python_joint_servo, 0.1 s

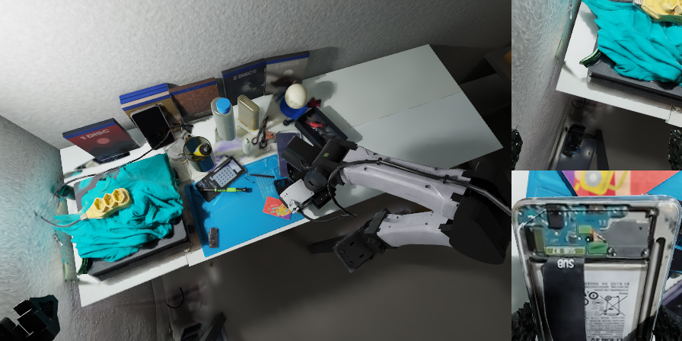R joints 20 83 49 -56 0 -75, 213 -235 53, 0 1 -100, 100 7 0, 74. L joints 13 78 100 -85 6 10, 276 359 308, 46 0 -89, 3 -100 1, 94. Camera 147 -1 768, 27 -19 -94, -56 -83 1
right.servo_j([0.343, 1.454, 0.862, -0.976, -0.005, -1.317])
right.gripper.move(0.074)
left.servo_j([0.231, 1.362, 1.741, -1.481, 0.108, 0.169])
left.gripper.move(0.094)

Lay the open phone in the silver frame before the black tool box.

right.servo_j([0.218, 1.357, 0.830, -1.036, 0.007, -1.422])
right.gripper.move(0.033)
